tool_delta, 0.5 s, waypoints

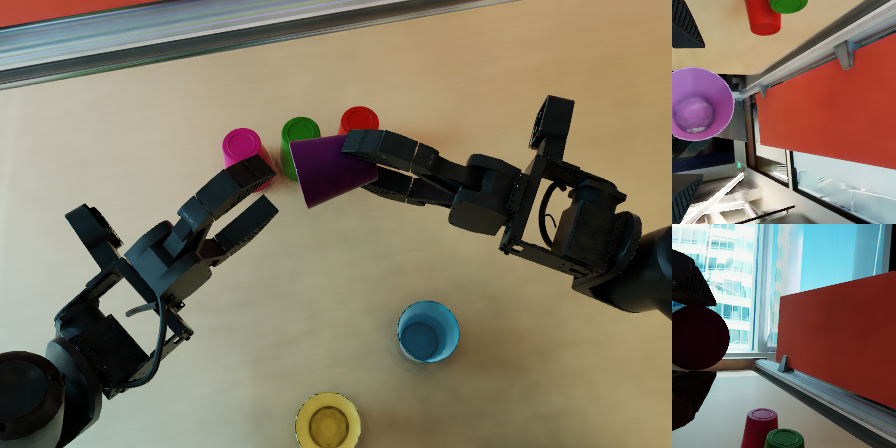R 17 543 288, -94 5 35, 7 100 5, 62. L -59 538 262, 73 2 68, 8 -100 -6, 107. Camera 771, 0 93 36, 100 0 0

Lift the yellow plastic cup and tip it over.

R514508504483484467488 L467486451512477535501
